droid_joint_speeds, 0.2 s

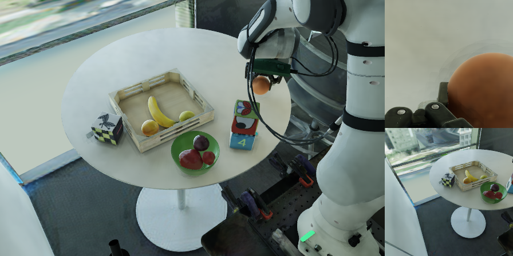R joints -12 29 -13 -121 13 150 14, 527 -248 48, 2 0 -100, 73 68 1, 69. Camera -72 493 879, 53 -37 -76, -57 -82 0

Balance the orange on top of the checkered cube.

[0.25, -0.20, -0.03, -0.09, -0.08, -0.12, 0.28, 0.67]
